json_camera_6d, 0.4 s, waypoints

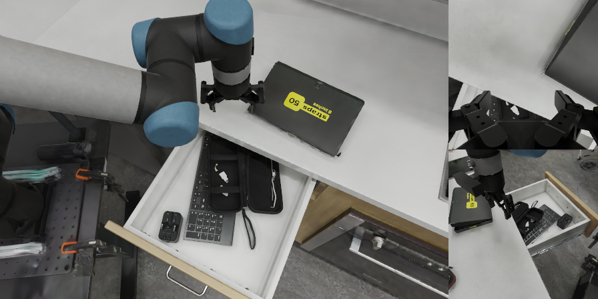R 21 -103 709, 5 35 93, 100 1 -5, 85. Camera 653, 0 -45 -89
{"arm": {"position": [0.021, -0.103, 0.709], "rotation": [0.027, -0.935, 0.353, 0.999, 0.009, -0.052], "gripper": 0.085}}

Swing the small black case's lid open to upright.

{"arm": {"position": [0.024, -0.290, 0.806], "rotation": [-0.044, -0.955, 0.292, 0.999, -0.045, 0.003], "gripper": 0.085}}
